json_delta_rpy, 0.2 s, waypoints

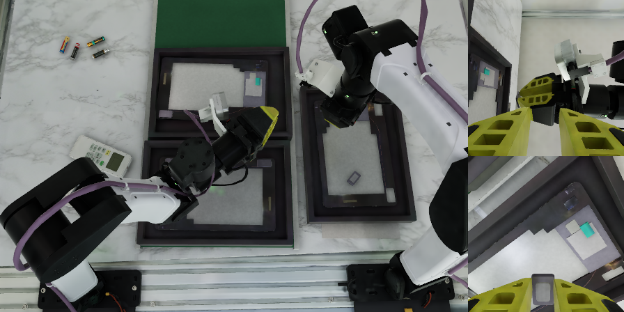R 317 -197 109, 2 0 -100, 80 -60 1, 15. L 299 -63 152, 63 -78 -3, 1 -3 100, 20. Camera -1 -2 856, 30 2 -95, -2 -100 -3

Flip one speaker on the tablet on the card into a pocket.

{"right": {"position": {"x": -3.1, "y": 13.2, "z": 16.3}, "rotation": {"roll": -0.3, "pitch": 1.4, "yaw": -23.9}, "grip": 0.10}, "left": {"position": {"x": 2.1, "y": -4.2, "z": -0.2}, "rotation": {"roll": -0.2, "pitch": -0.2, "yaw": -0.2}}}
